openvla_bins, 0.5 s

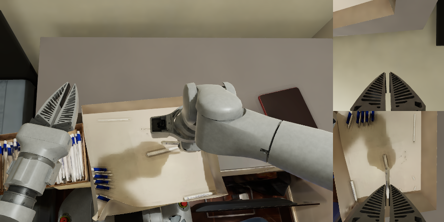R 43 90 799, -8 31 95, -5 -95 31, 8. L -224 -49 645, 18 -83 53, -98 -21 1, 10. Camera 881, 15 -36 -92

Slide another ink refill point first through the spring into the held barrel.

106 151 163 141 156 93 10 116 129 135 105 114 116 24
